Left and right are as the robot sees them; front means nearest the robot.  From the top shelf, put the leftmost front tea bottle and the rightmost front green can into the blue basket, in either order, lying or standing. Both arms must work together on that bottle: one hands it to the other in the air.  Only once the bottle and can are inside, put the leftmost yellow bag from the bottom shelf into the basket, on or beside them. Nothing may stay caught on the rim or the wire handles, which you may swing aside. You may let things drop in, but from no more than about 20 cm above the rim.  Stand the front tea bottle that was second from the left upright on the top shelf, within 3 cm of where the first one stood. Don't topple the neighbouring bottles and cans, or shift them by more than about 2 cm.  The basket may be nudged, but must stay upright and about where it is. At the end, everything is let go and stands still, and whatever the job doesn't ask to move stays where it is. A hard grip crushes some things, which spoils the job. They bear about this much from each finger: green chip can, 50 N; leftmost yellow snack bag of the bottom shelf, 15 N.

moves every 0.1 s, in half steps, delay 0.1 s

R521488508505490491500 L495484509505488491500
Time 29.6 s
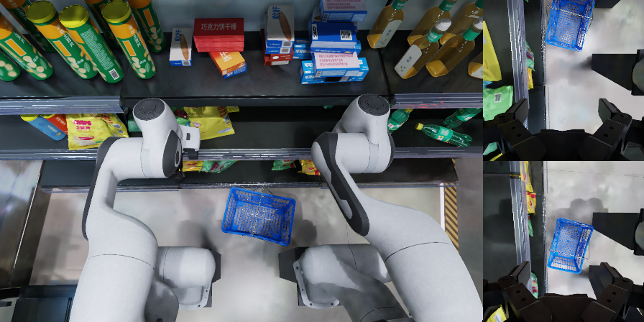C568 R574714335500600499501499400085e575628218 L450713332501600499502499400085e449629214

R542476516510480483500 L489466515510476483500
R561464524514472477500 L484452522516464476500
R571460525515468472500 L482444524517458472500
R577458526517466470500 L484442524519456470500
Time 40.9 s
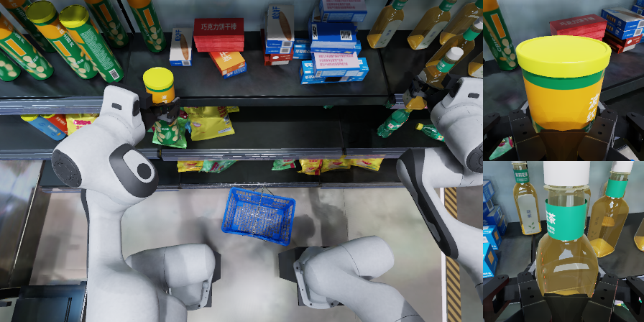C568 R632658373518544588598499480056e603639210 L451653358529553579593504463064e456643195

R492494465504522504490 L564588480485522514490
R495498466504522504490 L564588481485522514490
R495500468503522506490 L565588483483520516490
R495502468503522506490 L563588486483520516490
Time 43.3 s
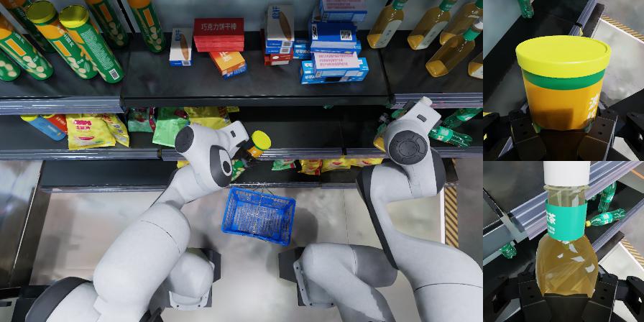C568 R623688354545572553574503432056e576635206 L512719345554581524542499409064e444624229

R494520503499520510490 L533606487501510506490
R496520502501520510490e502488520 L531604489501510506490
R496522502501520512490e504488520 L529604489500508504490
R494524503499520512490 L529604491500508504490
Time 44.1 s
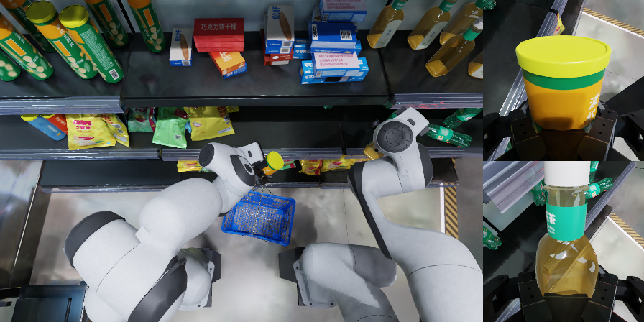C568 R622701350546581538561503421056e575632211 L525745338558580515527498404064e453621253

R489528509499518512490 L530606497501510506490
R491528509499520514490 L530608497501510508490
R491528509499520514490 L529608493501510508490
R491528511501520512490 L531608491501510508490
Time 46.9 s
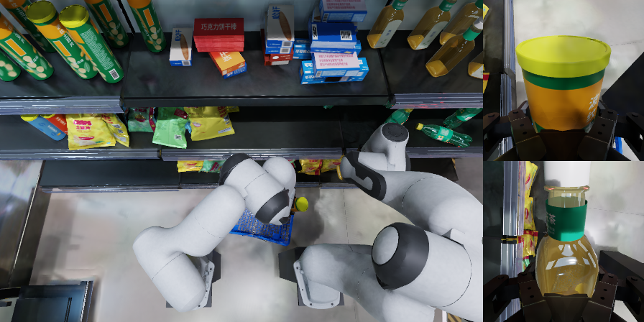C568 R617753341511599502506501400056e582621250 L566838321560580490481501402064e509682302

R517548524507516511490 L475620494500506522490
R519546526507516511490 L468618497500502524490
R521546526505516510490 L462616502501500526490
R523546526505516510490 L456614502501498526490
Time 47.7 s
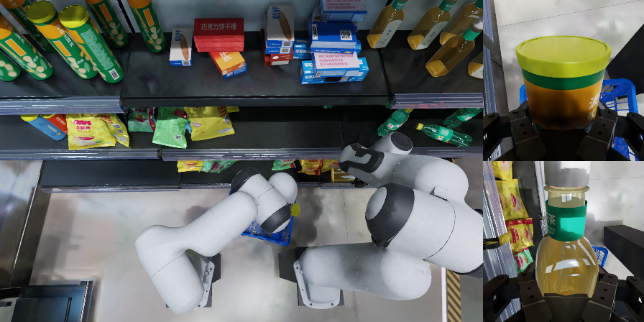C568 R615769340493600500490500400056e583623268 L559867322546588490476502403064e515707299

R533534525504512502490 L462584504500494522490
R533530525504510500490 L466572503502492520490
R531524527504510498490 L468562505502492518490
R529520525506510497490 L468556505502492518490
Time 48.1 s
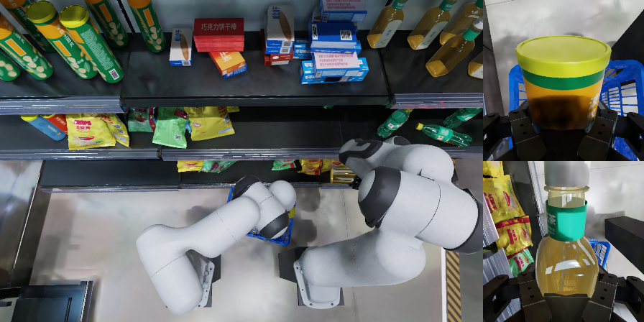C568 R616775340488599500485498401056e582625277 L555878322539592491475501403064e515718297

R530518523506508497490 L470552503500492518490
R532514521506508497490 L470546501500492516490
R534512519504508496490 L472540501501492514490
R534508519504506496490 L472536501501492514490
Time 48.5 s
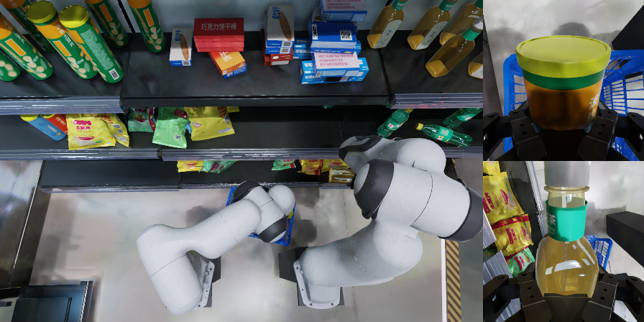C568 R615779340485599501482498402056e582626282 L553884323535593492475501403064e515724295

R532508519504506496490 L474532501501492514490
R530506519506506497490 L474532501499492514490
R530506517506506497490 L474530501499492512490
R530504517504506496490 L474526501501492512521
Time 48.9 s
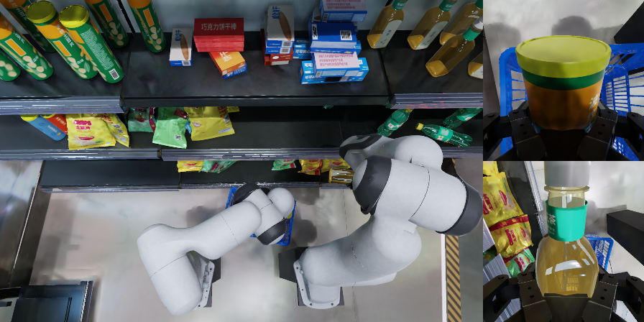C568 R616780340484599501480498402056e582627284 L552887323533594492475501403064e514727293

R530500517504506496490 L476520498501492510521
R528498517504504496490 L478516498501492510521
R526496518504504496490 L480512498499492510514
R526496518504504496490 L478512496499492510500
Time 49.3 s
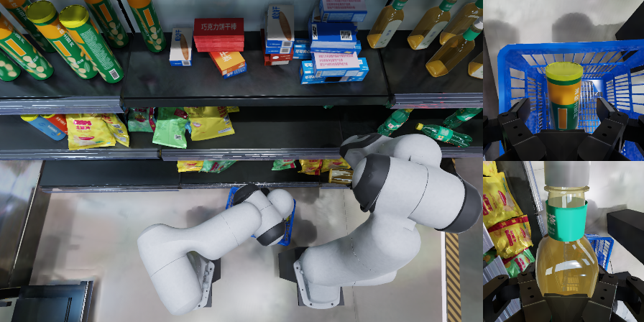C568 R616781340484599501480497402056e582628285 L552888324532594493475501403083e514729293

R526496518504504496490 L478514496499492510500
R523496514504504496490 L479512494499492508500
R519498510504502496490 L485510495498494504500
R511500505 L494506497
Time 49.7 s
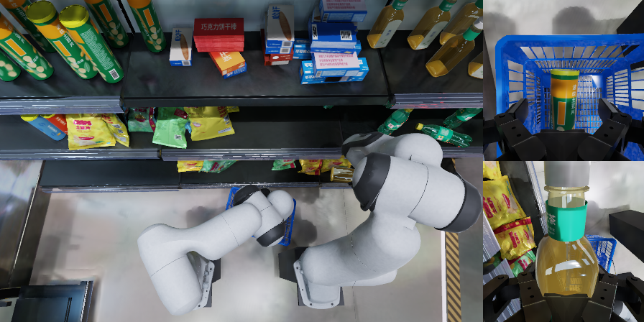C568 R618780342485599502479499402056e583628286 L550889323529596494477500403085e514729292

R504502502
hold
L504496502
hold
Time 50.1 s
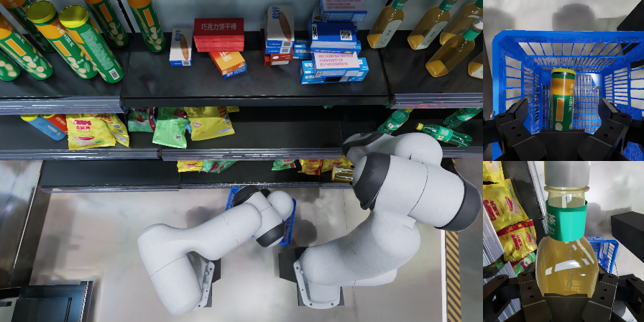C568 R620781343486599503478500402056e583628286 L549890323528596494478500402085e514730292

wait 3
R498498496
R498498496
R498498496
R498498496
R498498496
L498468500
L498438500
L498410498
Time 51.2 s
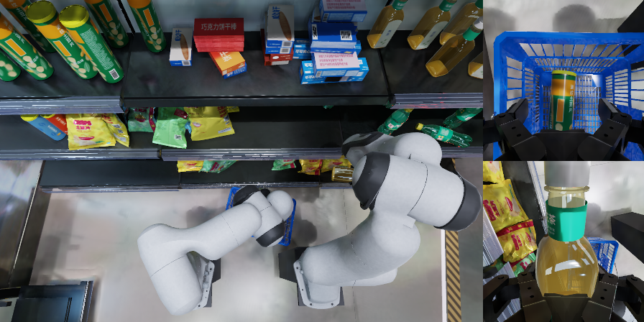C568 R620781342487599503478500402056e583628287 L549889324528596494479500402085e514729292

L498414496
R498496502 L495402492
R498496502 L491398489
L486390485
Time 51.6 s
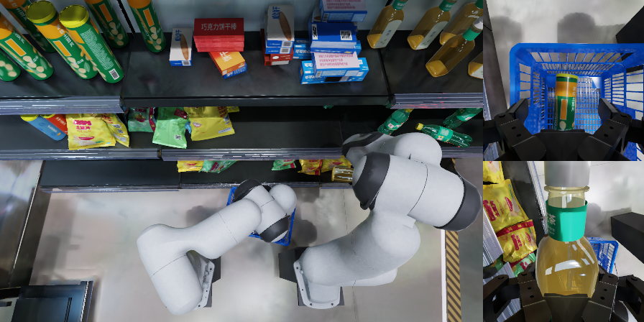C568 R620781342487599503478500402056e583628286 L551879325529596494479501402085e516719295

L486408485
R480504498500500502490 L486404485
R461512496500500504490 L486400485
R447518495501502506490 L484392485
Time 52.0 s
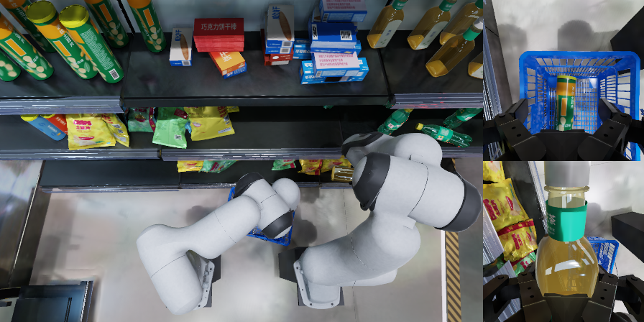C568 R619781342486599503478500402056e582628286 L551867325528596494479500402085e517707296

R453516497 L487410487
R451518497501500506490 L483404488
R449520497503500506490 L479400490
R445522497503500508490 L477396490498502498500
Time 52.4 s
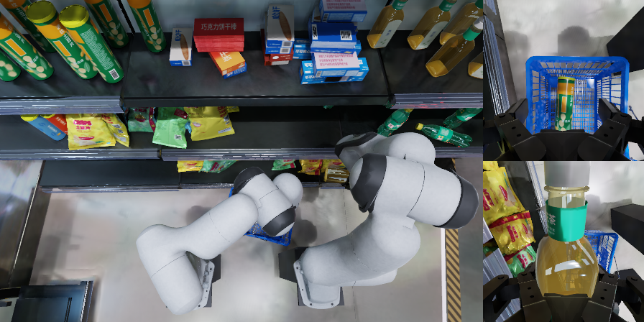C568 R611783342483598504478500402056e581628286 L551855325528596494479501402085e516695297

R439526496501500508490 L467390495497502494500
R435530494501500508490 L460388500497502490500
R443528496501500506490 L458402500495502490500
R439534494501500508490 L450408503492502485500
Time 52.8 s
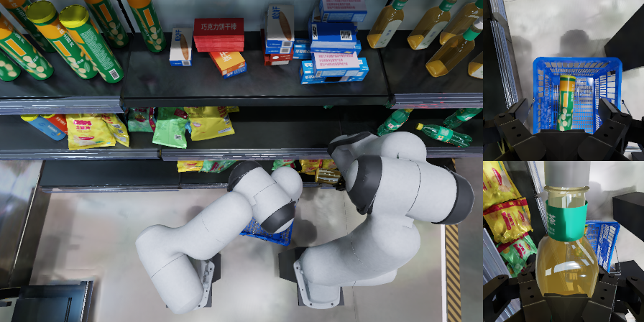C568 R601785341478597505478501402056e579628287 L548842327529596495479501402085e513682298

R433538495499500508490 L444412504492502481500
R447534495499500506490 L452430501492502483500
R441538496499500506490 L446434505494502482500
R433540495501500508490 L443436510494502480500
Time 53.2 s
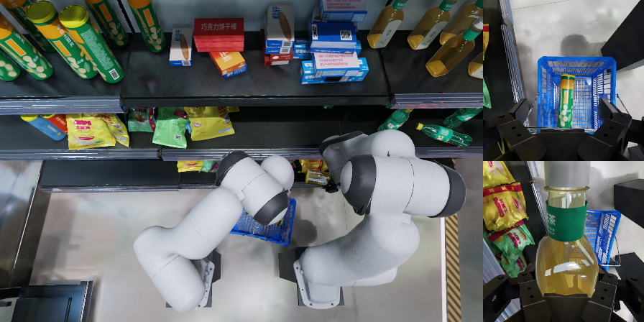C568 R591788340474596506478501402056e577629289 L541833330534594493479500402085e506672301

R449534497499500506490 L456450502494502482500
R441536496499500508490 L450448507494502480500
R435540496499500508490 L447446511494502479500
R450534499501500508490 L460454506496504482500
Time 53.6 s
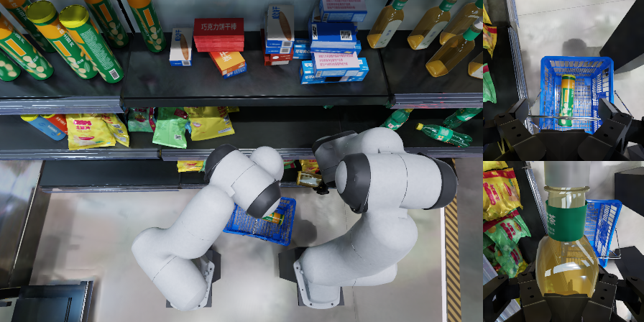C568 R581791339471595507478501402056e575631292 L533827333540591491480500402085e500665303

R440538502499500508490 L453448511496502480500
R432540503501500510490 L449444513496504480500
R444536508501502508490 L460452506496504482500
R435540509501500508490 L453448511496502480500
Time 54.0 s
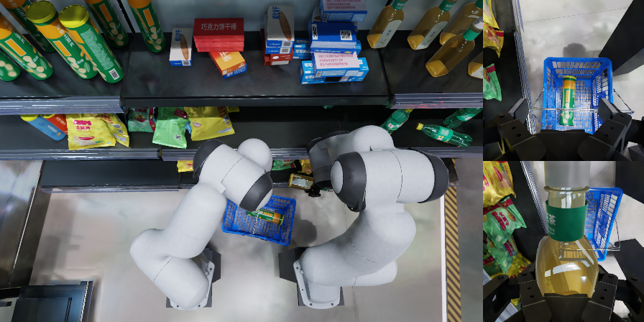C568 R572794337467594508478501402056e573632294 L526822336546588490479500402085e494661306

R427544509499500510490 L449444511496502478500
R441538512499500508490 L460454506496502482500
R429542509499500510490 L455448511496502480500
R418544508501502512490 L453442513496502478500
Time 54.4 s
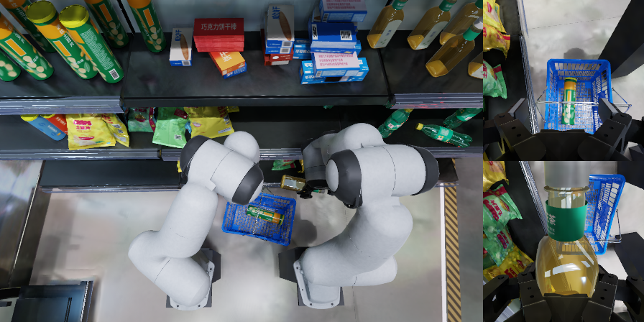C568 R564797337464593509479501402056e571634298 L519817339552585489479500402085e487657308

R433538509501502510490 L464450506496504482500
R422542508499500512490 L488442503496502480500
R414544509499500514490 L514436497496502480500
R429538511499500512490 L523446492496502484500
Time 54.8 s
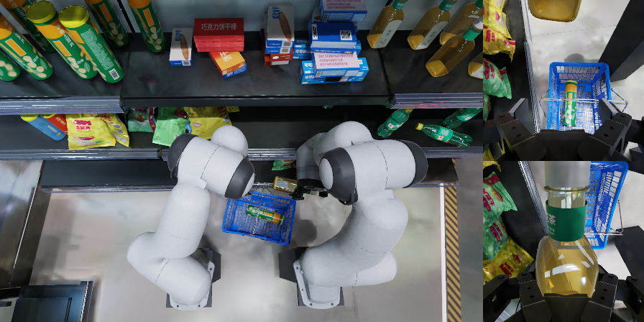C568 R555800336461592510478501402056e569637301 L514812343558581487479500402085e481654308

R425538510499500512490 L539456484497502488500
R427538509501502512490 L546466477497500492500
R427536509501502514490 L552474473495500494500
R439532508501502512490 L544478476495498494500
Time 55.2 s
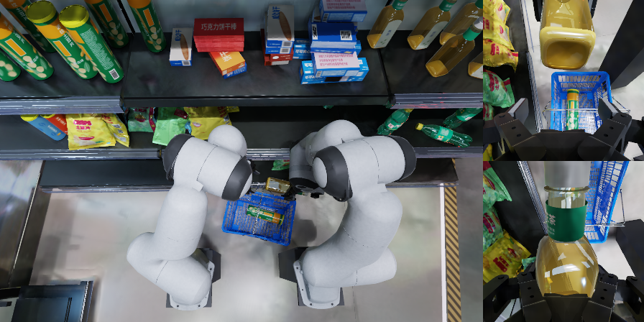C568 R547803336459590510479501402056e566639304 L519807342561578486477501403085e480651307

R457528508499500510490 L538482480
R471522509499502508490 L533484487
R477518510499502508490 L531484489498494498500
R479516510499502508490 L529486493500494500500
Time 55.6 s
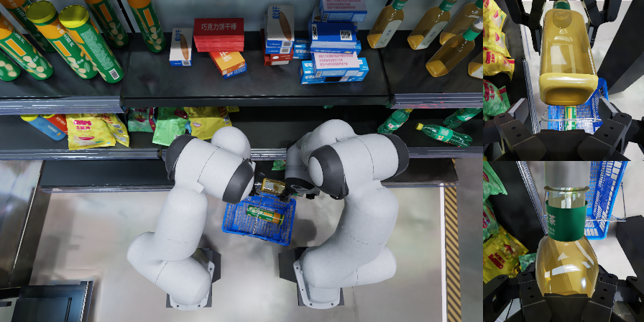C568 R543805335457590510479501402056e564641306 L524806340562577484476500403085e481651306

R479516510501502508490 L529486493500494500500
R479516510501502508490 L528488495500494500500
R483514510499502506490 L528488497500492500500
R488512505 L526490499500492500500
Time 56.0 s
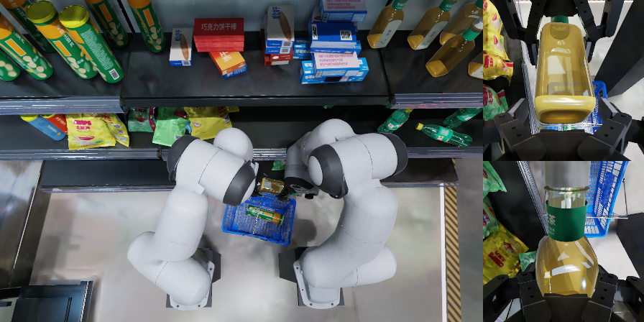C568 R541805336455589510479501402056e564642307 L527805338562577484475500403085e482650305

R494508505 L520490500500492500500
L514492503500494500500
L510492503500494500460
R502494500 L509494505500494500460
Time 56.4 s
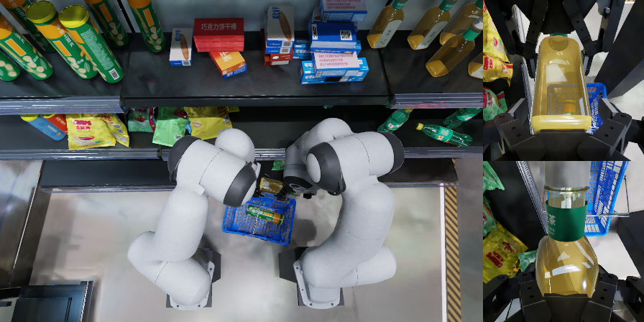C568 R540807337454588510478500402056e564644309 L529804338562577484475500403083e483650304

R502494498 L509494505500494500460
R502494498 L509494505500494500460
R500494500 L508494499500494500460
R500494500 L508496495500496500464
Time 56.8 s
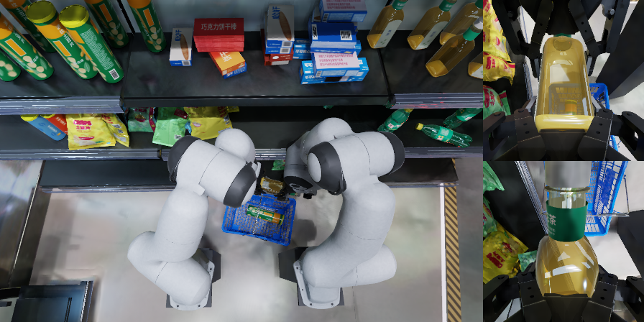C568 R540807337454588510478499403056e565644309 L529804339562577485476500403056e483650304

R500494500 L506496495500496500464
R498494498 L506496495498496498464
R496494498 L504496496
R496494500 L502496498
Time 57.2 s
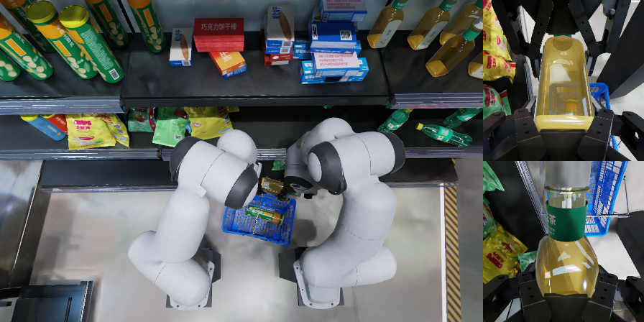C568 R541807337454588510478499402056e565644309 L530804339562577486477500403056e484650303

R496494500 L502496498
R496494500 L502496498
R496494500 L502496498
R496494500 L502496498
R496494502 L504496500
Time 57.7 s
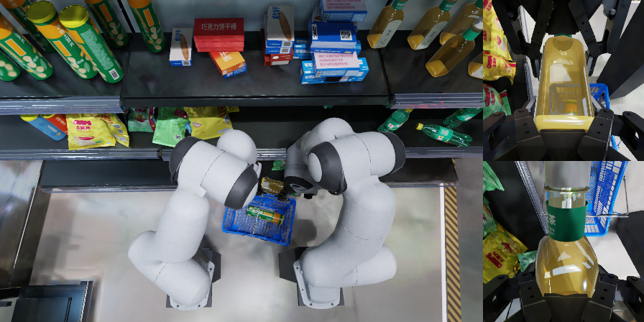C568 R540807337454588510478499402056e565644309 L530804338562577486478500402056e484649303

R496496502 L504498500
R496498502
hold
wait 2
R496500500500500500529
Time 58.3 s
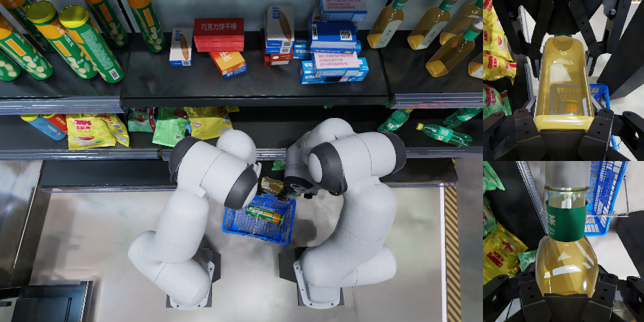C568 R541807337454588510478500402056e565643308 L530803339562577486478500402056e484649303

R496500500500500500529
R496500500500500500529
R500502498500500500522
R507512489498500498514 L498500502504506500490
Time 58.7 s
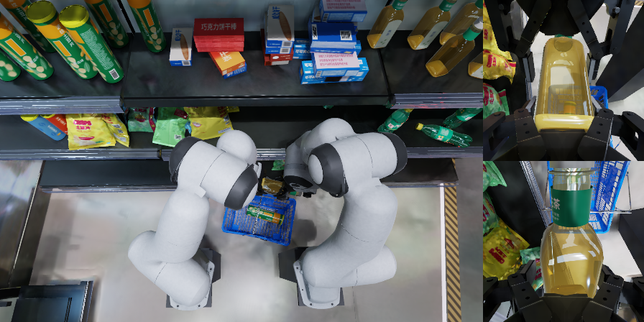C568 R539805338453588511478501402075e565642308 L530804338563577486481498402056e484649303

R513518485496500498505 L498500504504506500490
R513518485 L497500506504506500490
R511516489 L497498506504506500466
R510514495 L497500506504506500466
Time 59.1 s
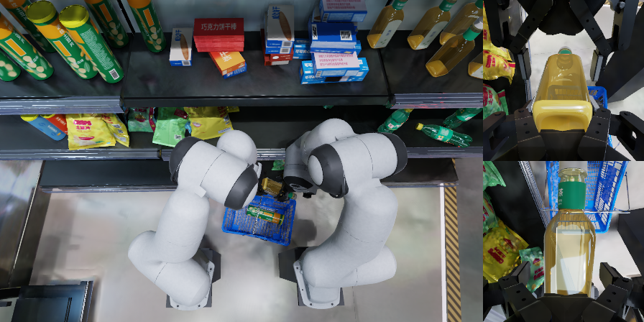C568 R539805337454588510478500402084e564642307 L530804338563576486480498402054e484649303

R506510499 L497500506504504500466
R502506504 L497500506
R499502506 L496500504
R497500508 L496500502
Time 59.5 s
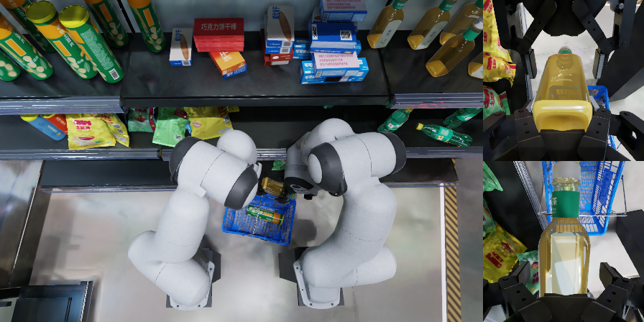C568 R540807336454588509478499403084e565643308 L530804338563576486478500402054e484649303

R497500508
R512474503 L482510498501500508490
R526448497 L467520491501500514490
R541422492 L454528486504500520490
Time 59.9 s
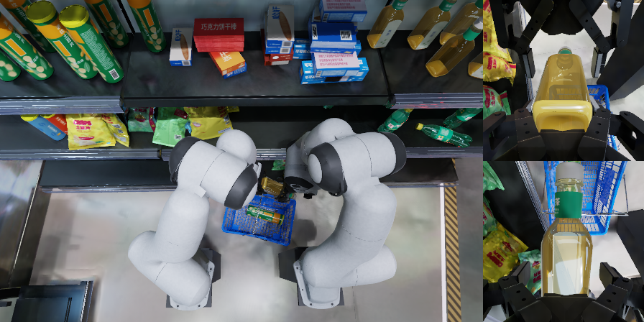C568 R540806337454588510478499402084e565642307 L529804339562577486478500402054e484649303

R539422490 L460526484502500518490
R547410487502500496500 L456528478502500520490
R551404483501498492500 L453528477504500522490
R557398482501494490500 L447532475505500526490
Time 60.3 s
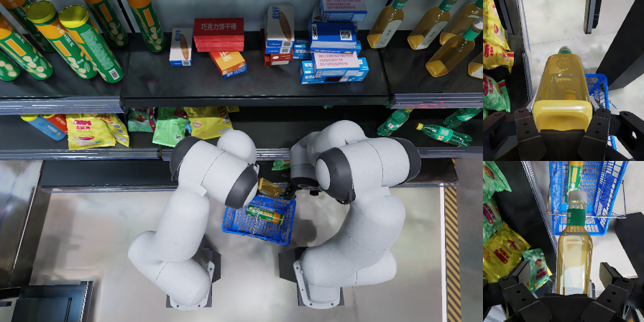C568 R546798338455589509480500402084e567637301 L524807338557581487478500402054e484650304

R547414483501496490500 L457526476504500522490
R555414486501494486500 L457526476504500522490
R561416488500492480500 L456528478506500521490
R571412491502488476500 L449530477506498523490
